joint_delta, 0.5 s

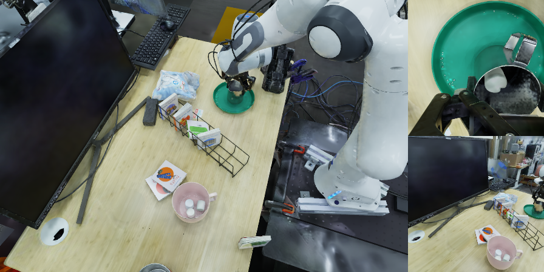R joints -8 22 -24 -132 22 151 -128, 436 -288 74, 0 1 -100, -97 22 0, 70. Camera 319 494 972, 17 -49 -85, -95 -32 0

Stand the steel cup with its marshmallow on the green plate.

R495517506517503500496460
